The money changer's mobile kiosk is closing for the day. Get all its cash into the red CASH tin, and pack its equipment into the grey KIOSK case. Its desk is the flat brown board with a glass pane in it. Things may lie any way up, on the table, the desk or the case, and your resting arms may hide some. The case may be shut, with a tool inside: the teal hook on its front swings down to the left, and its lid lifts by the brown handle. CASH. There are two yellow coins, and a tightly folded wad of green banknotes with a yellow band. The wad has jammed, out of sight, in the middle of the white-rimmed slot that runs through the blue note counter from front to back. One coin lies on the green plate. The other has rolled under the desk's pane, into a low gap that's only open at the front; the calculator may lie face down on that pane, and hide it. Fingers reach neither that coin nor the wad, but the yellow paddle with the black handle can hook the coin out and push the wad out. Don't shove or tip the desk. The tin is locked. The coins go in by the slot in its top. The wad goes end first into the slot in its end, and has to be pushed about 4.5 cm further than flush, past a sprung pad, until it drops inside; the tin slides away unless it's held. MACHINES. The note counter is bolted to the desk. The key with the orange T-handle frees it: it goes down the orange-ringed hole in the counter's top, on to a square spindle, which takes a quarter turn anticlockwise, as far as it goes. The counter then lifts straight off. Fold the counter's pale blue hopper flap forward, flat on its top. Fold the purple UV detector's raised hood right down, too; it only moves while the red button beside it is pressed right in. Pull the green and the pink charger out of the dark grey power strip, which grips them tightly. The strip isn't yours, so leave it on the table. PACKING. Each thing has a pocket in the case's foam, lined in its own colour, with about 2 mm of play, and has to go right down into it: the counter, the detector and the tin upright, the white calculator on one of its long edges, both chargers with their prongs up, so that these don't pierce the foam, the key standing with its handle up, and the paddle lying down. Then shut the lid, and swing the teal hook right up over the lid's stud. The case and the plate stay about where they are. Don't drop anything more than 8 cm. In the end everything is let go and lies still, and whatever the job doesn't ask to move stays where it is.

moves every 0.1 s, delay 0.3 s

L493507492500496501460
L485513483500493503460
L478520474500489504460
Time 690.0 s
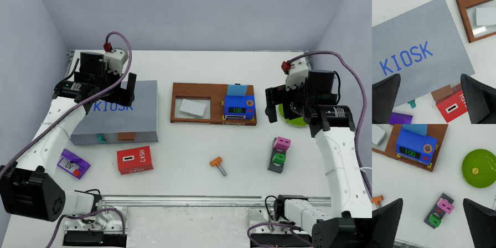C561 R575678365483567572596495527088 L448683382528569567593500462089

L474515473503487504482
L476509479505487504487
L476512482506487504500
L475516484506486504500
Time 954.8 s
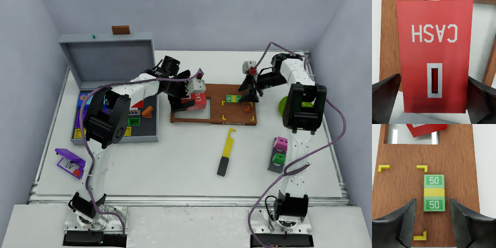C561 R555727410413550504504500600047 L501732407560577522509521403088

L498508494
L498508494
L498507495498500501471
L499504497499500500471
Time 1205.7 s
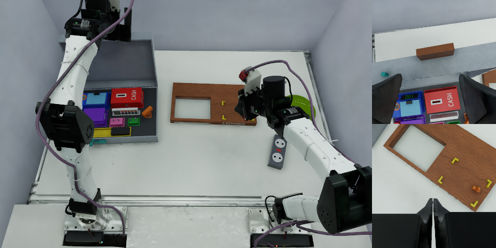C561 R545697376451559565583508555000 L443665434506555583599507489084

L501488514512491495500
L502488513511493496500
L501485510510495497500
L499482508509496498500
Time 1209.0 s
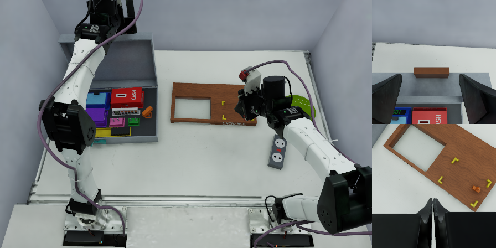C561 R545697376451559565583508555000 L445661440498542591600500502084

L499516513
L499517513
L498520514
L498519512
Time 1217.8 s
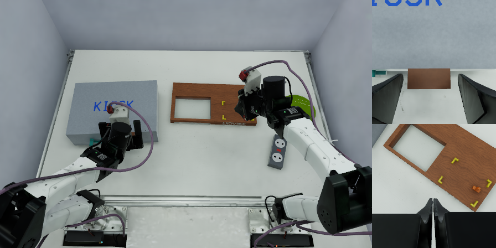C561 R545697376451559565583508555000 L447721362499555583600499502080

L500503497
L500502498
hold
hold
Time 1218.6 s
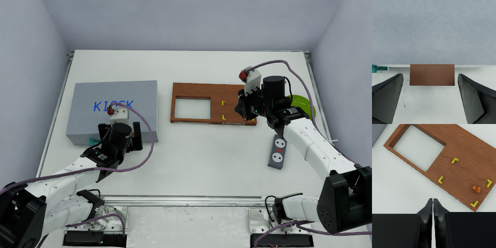C561 R545697376451559565583508555000 L447722361498558582600500502080

L501498501
L502498501
L501498501
L502493493
L502487485
L502482477
L498480474
L494488482499497502500
L492495490499496503500
L491499496499496503500
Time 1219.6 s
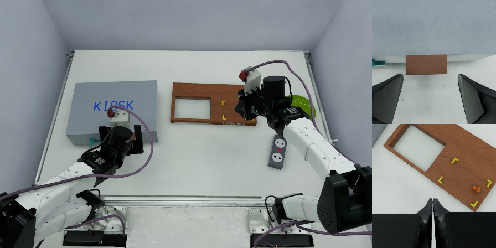C561 R545697376451559565583508555000 L449718356503556583600497498080

L493499499499497503500
L495498500500497502500
L496497501
L498496502
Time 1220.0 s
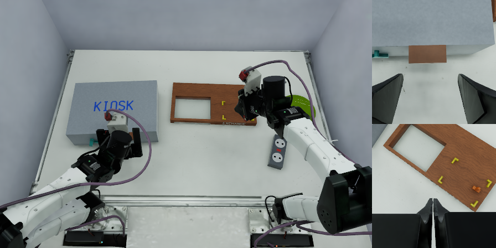C561 R545697376451559565583508555000 L448717353502557582600498499080

L499496502
L500497502
hold
hold
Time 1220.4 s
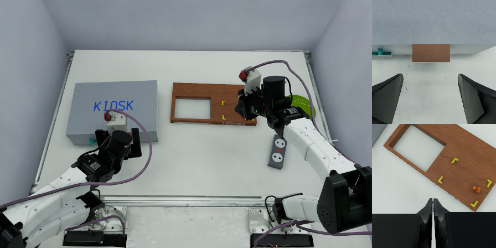C561 R545697376451559565583508555000 L447716353499557582600499502080

hold
L492498492498501500495
L483497483496500501495
L469500481493500502490
L460505482490501503490
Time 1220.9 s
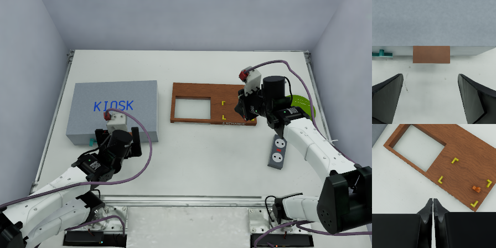C561 R545697376451559565583508555000 L447716353498557582600500502080

L464511485488502504490
L467519487485506505490
L471520490485509503490
L471518494487509502490
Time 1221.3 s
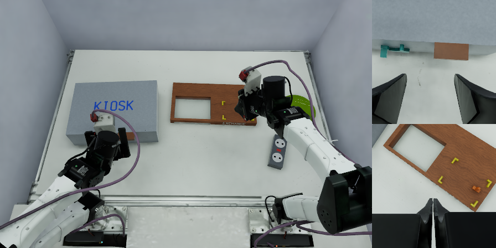C561 R545697376451559565583508555000 L434714350491559580599500511066

L474518499489510501490
L482518503490513501490
L487516507492513500490
L489509511496511500490
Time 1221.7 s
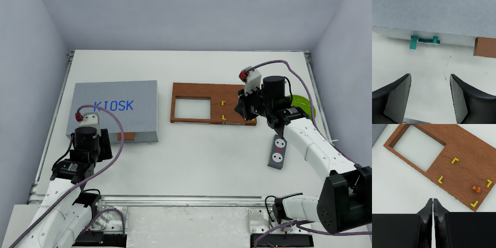C561 R545697376451559565583508555000 L421718348486568572599506514053

L494503516501511500490
L496499520504509499490
L498498520505508499493
L498498519504506499500
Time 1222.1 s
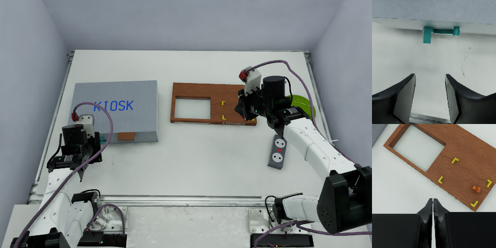C561 R545697376451559565583508555000 L415725347488577562599509508039

L498497518505506499500
L498497518505505499500
L497498517505504499500
L499497515505504499500
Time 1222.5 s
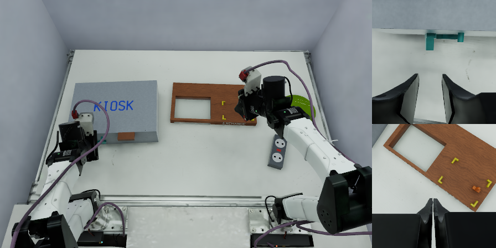C561 R545697376451559565583508555000 L414727350490578561599509505033

L500495513505504499500
L501494511505504499500
L502493510506504499500
L502494509505503499500
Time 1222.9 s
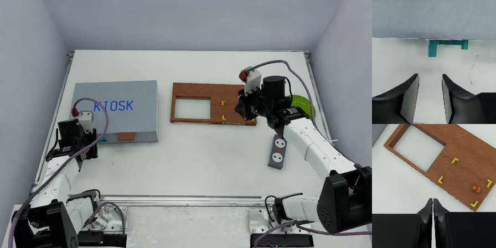C561 R545697376451559565583508555000 L413728351490579560599509504033

L502495508505503499500
L502495507504503499500
L501497505503502499500
L501498502
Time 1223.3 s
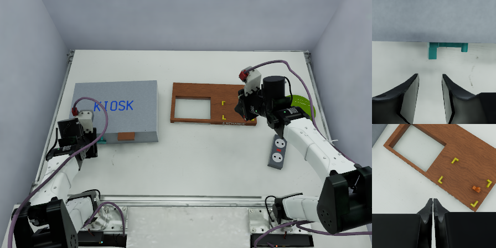C561 R545697376451559565583508555000 L413728353491578562600509503033

hold
hold
hold
L500502499
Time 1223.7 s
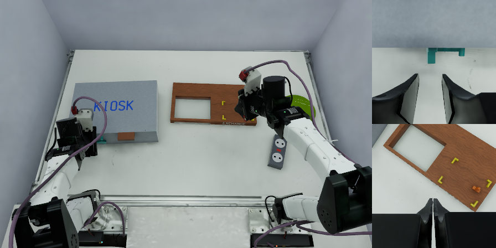C561 R545697376451559565583508555000 L413726354493576564600508502033

L500502498
L500502498
L500502498
L500502499
L500502499
L500501499
L500505501
L500508504
L499511508
L498512510
L498512511
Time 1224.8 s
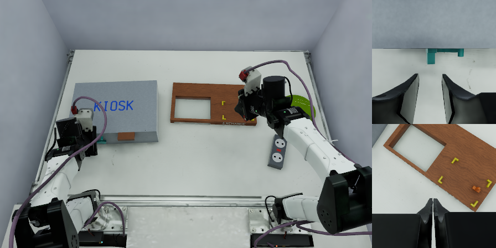C561 R545697376451559565583508555000 L413727355493576565600508502033

L498512511
L498511512
L499512511
L500509506
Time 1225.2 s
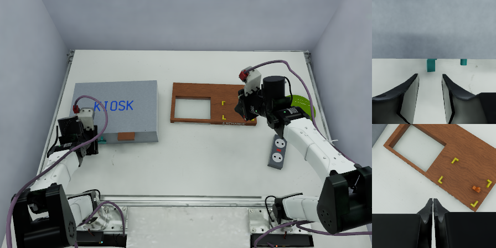C561 R545697376451559565583508555000 L413730358493577563600508501033

L500505503
L501503501501500501495
L501503499500500500495
L502504498500500500492
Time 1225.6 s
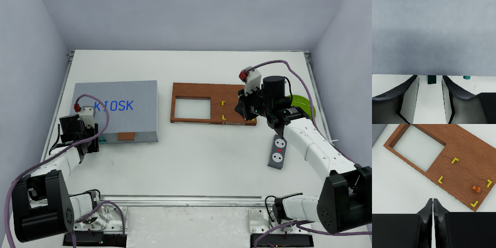C561 R545697376451559565583508555000 L412732360493577564600508501033

L502505497499500500492
L502505497499500500492
L501503498499500500492
L500501499500499500492
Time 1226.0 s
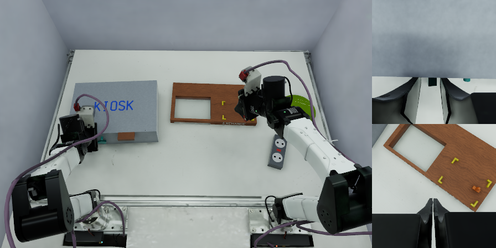C561 R545697376451559565583508555000 L412733361493576565600508501024

L500501499500499500492
L500501499500499500494
L500500499500500500494
L500500499500500500495
